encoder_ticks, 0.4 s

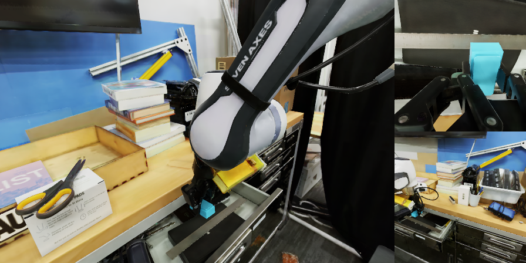R joints 3 9 10 -142 3 159 0, 496 126 -41, 11 9 -99, -17 98 7, 32. Camera 162 343 332, 78 -50 -37, -55 -84 -4
2082,2146,2161,432,2088,3854,2043,32

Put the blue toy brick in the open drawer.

2098,2230,2139,457,2049,3917,2063,0
